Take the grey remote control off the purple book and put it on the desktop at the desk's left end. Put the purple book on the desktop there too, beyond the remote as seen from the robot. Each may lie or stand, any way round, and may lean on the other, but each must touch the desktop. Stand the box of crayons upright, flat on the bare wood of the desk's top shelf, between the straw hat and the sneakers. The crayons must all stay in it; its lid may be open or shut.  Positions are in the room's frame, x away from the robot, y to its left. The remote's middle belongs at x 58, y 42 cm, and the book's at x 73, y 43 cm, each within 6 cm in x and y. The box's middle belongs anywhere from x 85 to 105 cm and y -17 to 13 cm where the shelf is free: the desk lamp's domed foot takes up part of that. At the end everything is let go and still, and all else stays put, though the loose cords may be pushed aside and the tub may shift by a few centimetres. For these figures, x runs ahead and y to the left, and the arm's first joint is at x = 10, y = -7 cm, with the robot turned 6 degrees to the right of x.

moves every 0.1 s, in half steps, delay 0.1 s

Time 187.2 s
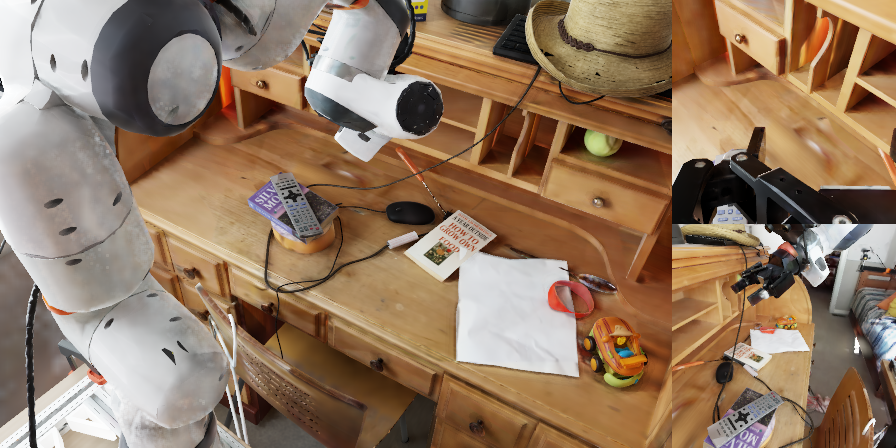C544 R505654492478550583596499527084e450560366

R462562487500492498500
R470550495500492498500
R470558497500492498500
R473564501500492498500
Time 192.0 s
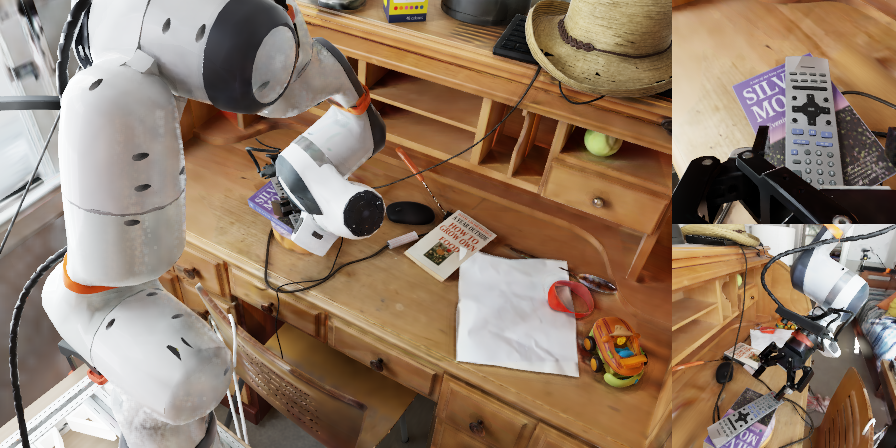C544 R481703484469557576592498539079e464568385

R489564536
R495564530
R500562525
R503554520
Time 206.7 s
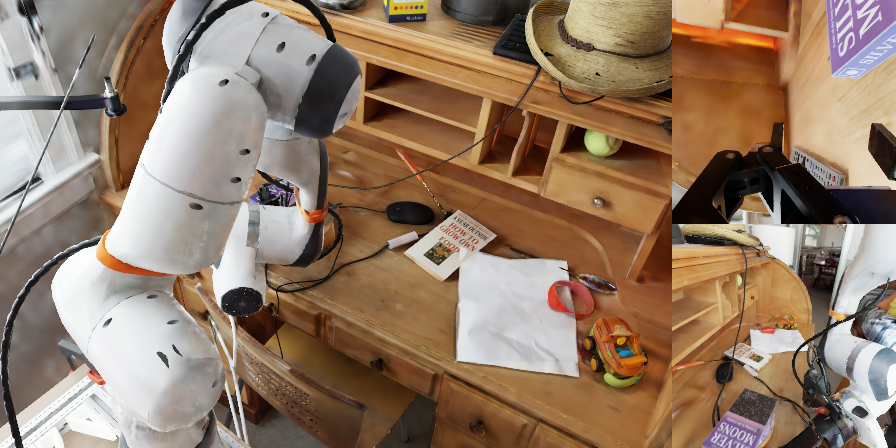C544 R444715490480526595520596478060e479584401

R530502494497518519500
R531504494497518519500
R530504494497518519500
R522504498497514513500
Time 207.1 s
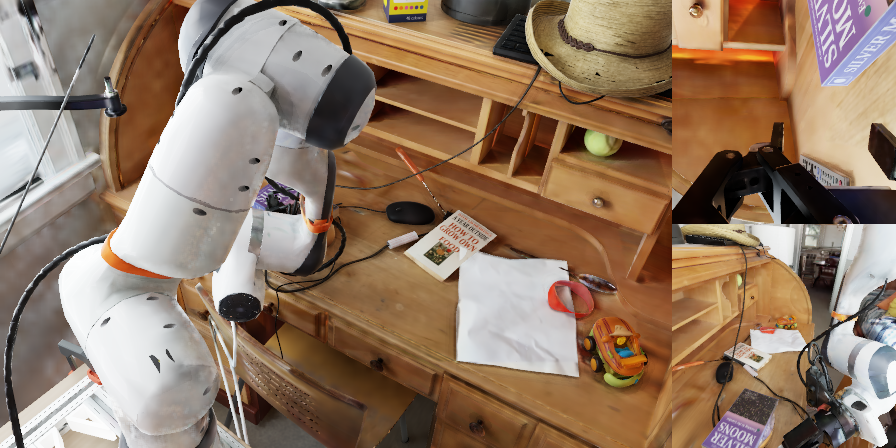C544 R447715489484525596509597476060e483585399

R517502502498510509500
R514502505497506505500e509502496
R512502505499506502500e507502496
R512502505
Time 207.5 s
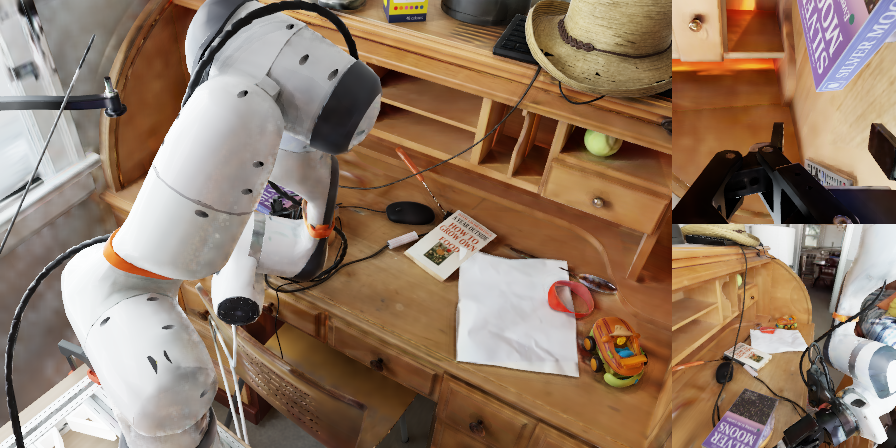C544 R448715488486524596504597476060e484586398

R511504503
R509504504
R505502505
R503502503
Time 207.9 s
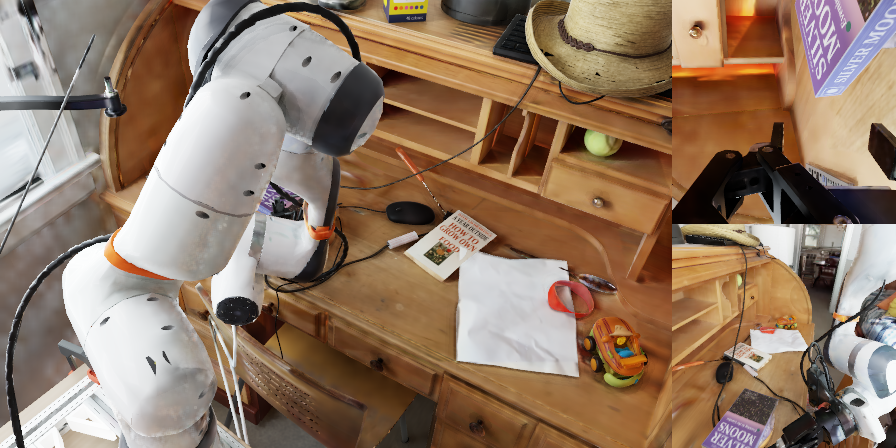C544 R449715488488524596503597476060e485586398

R501502504
hold
hold
hold
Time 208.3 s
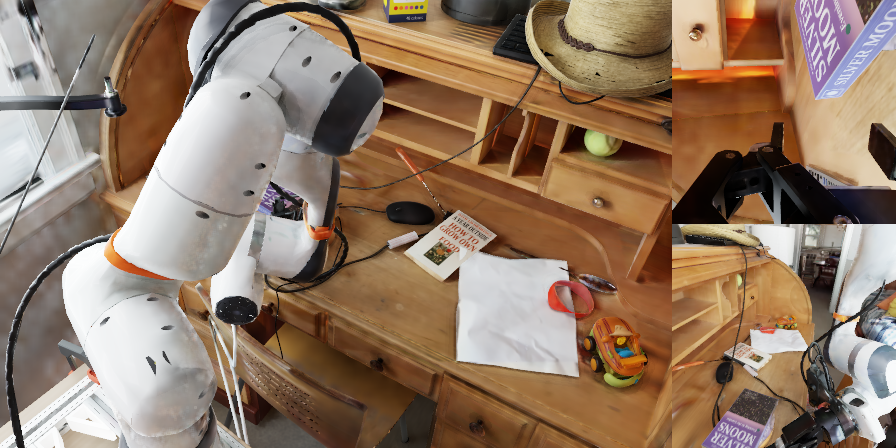C544 R449715488488524596503597476060e485586398

hold
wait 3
R506512507
R514518515498496499500
R523524525
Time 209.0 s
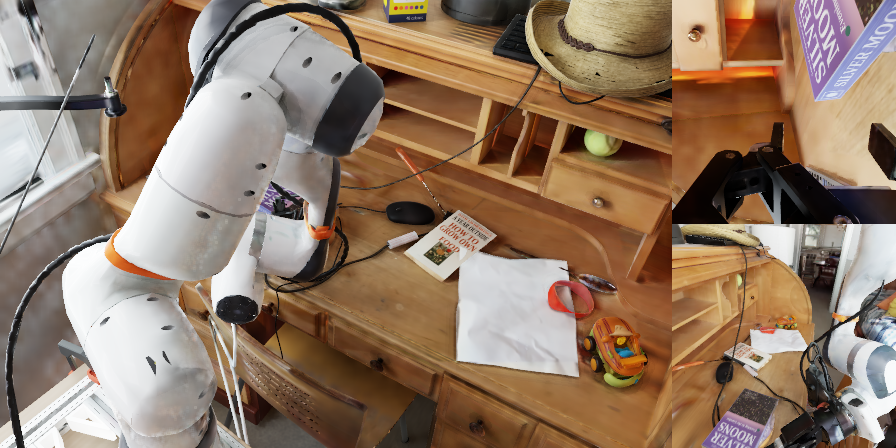C544 R450715489488525596502597475060e485586398

R531530531
R531526533e529534509
R529522534e529532507
R527516532
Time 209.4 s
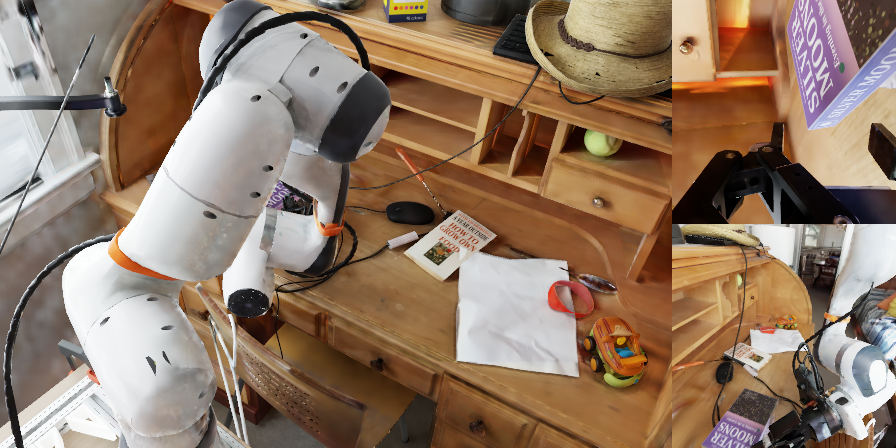C544 R454718494489526596503597474060e488589399

R526510530
R523508525
R518506520
R511504512500494502460
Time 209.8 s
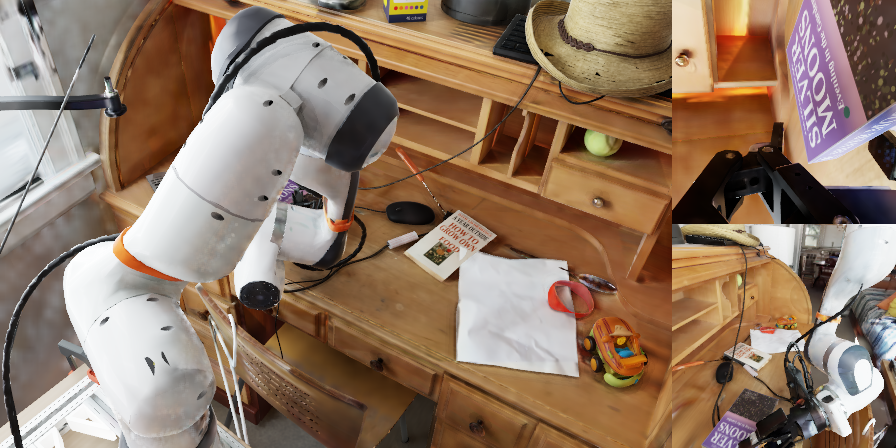C544 R458719499489526596504597474060e490592400

R507504504501494504460
R504504499501496504460
R503504495501496504460
R501502496501496504462
